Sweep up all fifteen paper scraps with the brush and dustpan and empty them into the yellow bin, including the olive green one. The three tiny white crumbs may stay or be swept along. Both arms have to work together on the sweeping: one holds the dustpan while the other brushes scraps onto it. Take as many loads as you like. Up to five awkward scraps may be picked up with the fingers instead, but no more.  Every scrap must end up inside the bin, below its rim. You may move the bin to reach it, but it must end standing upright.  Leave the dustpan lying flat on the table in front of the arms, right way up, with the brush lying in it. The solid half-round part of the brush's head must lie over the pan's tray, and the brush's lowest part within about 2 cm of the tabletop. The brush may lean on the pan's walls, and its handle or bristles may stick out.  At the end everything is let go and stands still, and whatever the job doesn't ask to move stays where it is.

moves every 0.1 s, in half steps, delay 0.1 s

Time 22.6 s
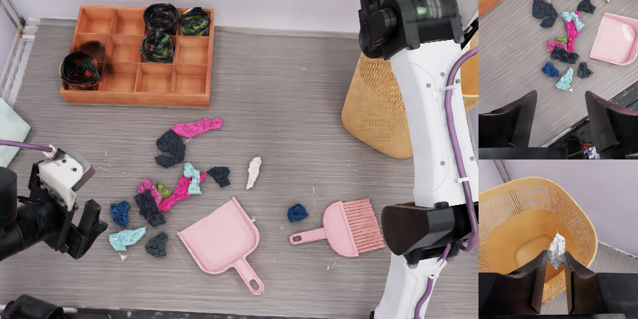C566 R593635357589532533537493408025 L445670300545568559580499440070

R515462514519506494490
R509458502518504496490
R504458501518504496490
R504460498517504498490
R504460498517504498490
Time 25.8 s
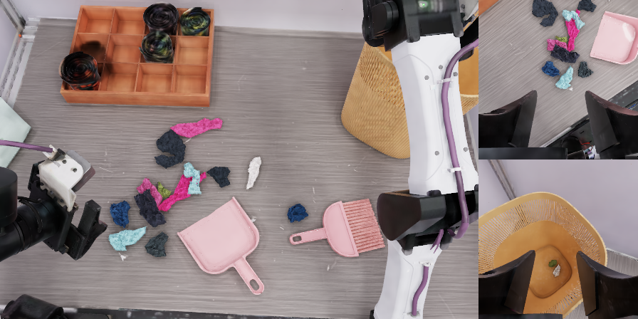C566 R596631361591526532534499406061 L445670300544568559580499440070

R482500497489488502500
R463502503482474507500
R419492502474452511500
R377474501476432515500
R332468498475414517500
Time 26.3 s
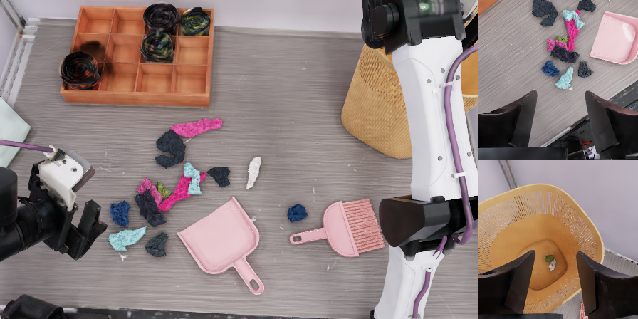C566 R591631360586532539544492411061 L445670300544568559580499440070

R310478494472402517500
R308502500470396513500
R310526504467394511500
R322546512465392507494
R324550519468390506494
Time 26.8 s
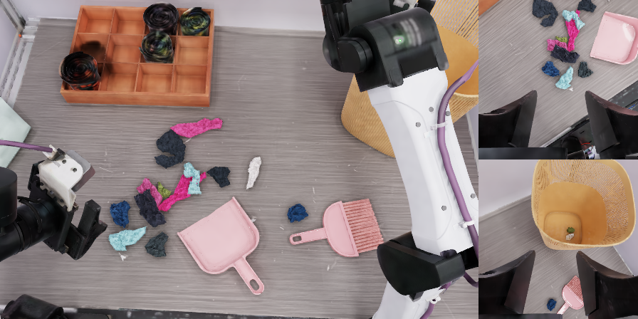C566 R559628357549549572586485451060 L445670300544568559580499440070

R335562524472390504495
R342566525472388504500
R353572528476386505500
R359574532480384507500
R369598540481384506500
